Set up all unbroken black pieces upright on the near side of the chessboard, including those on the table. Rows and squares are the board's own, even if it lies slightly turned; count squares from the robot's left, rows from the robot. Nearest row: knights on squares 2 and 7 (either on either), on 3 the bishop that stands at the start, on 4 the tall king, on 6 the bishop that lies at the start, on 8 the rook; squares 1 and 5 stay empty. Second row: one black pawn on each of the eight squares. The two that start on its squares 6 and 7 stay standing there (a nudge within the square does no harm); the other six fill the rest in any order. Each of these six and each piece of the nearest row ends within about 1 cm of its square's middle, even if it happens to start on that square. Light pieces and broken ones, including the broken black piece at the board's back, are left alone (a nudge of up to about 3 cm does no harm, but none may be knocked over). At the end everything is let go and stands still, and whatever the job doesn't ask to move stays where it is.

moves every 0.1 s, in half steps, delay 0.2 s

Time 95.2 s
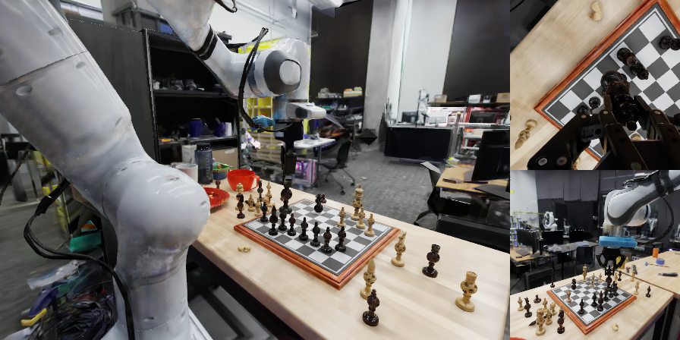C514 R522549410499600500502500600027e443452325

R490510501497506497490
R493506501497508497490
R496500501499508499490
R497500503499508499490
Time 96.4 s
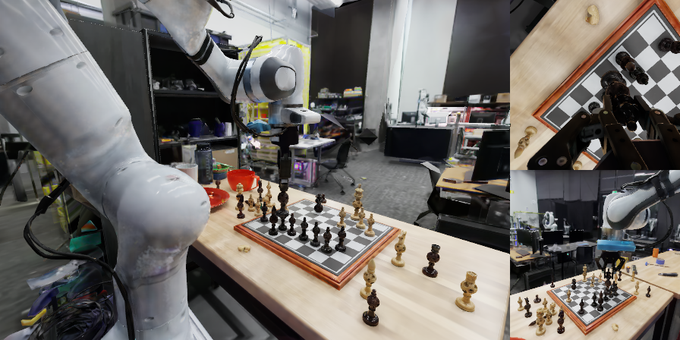C514 R520552411500600500505500600027e443452325

R506524494
R506548497
R504574499
R503592500
R503588500
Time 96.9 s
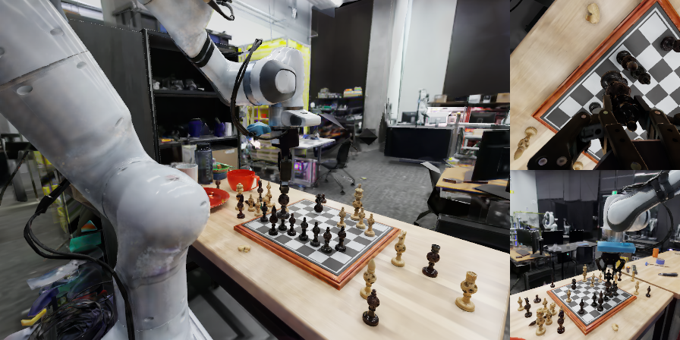C514 R521555411500600500506500600027e444451326

R503576500
R506552500
R506534500
R504518501
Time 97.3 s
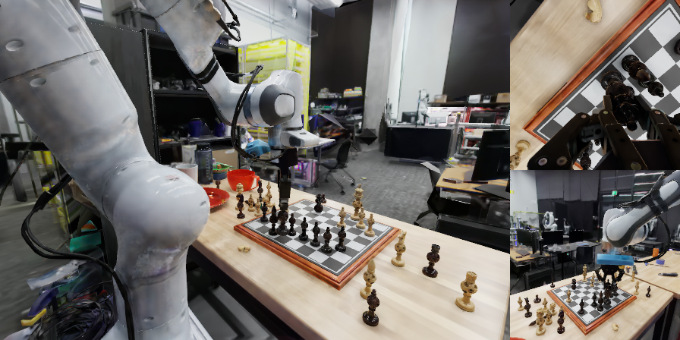C514 R520566410500600500505500600027e447450330

R503510500
R503506500
R503506500
R503506500
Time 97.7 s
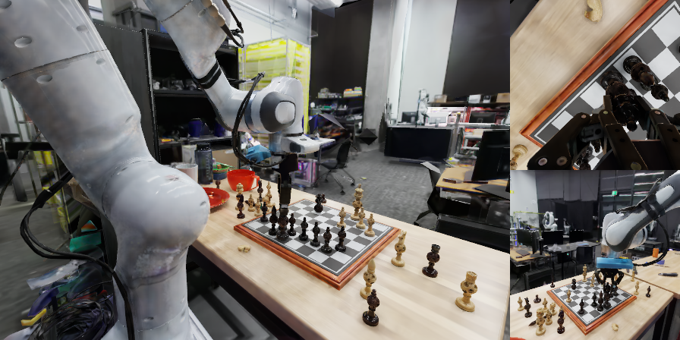C514 R521569411500600499505501600027e449450332

R503508500
R503508500500498500514
R501508499500500500514
R501484499500500500514
R501458499500500500507
R503420497
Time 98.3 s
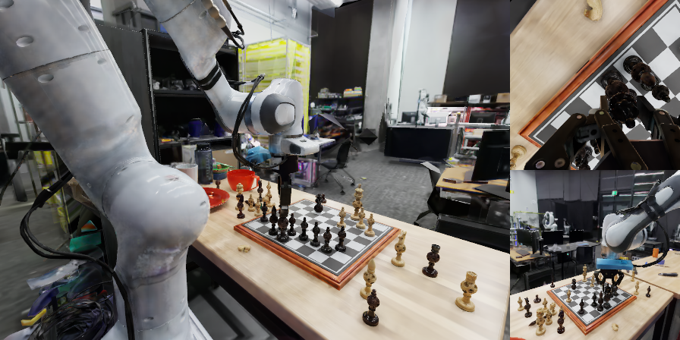C514 R521570411500600499505501600038e449450332

R501386493500496500500
R509382469499488501500
R517394444499480501500
R527432420499470504500
